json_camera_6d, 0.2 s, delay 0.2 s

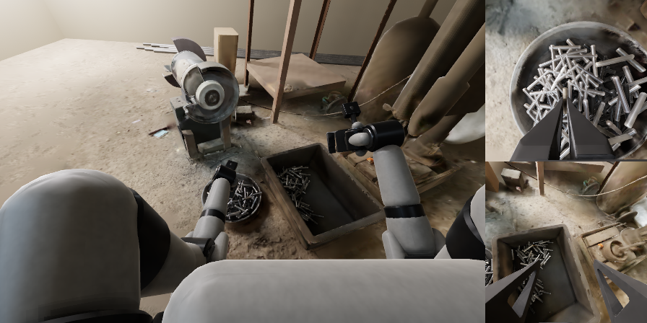R 344 -72 676, 13 -6 99, 98 -15 -14, 89. L -70 128 850, 5 36 93, 94 29 -16, 6. Base. Camera 748, 0 -69 -72
{"right": {"position": [0.344, -0.072, 0.676], "rotation": [-0.156, -0.987, -0.042, 0.979, -0.149, -0.138], "gripper": 0.089}, "left": {"position": [-0.070, 0.128, 0.850], "rotation": [0.330, -0.888, 0.319, 0.943, 0.291, -0.165], "gripper": 0.006}, "base": [0.000, 0.000, 0.000]}

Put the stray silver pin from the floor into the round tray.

{"right": {"position": [0.344, -0.071, 0.676], "rotation": [-0.156, -0.987, -0.043, 0.979, -0.149, -0.139], "gripper": 0.089}, "left": {"position": [-0.070, 0.123, 0.851], "rotation": [0.332, -0.890, 0.314, 0.942, 0.296, -0.159], "gripper": 0.000}, "base": [0.000, 0.000, -0.001]}
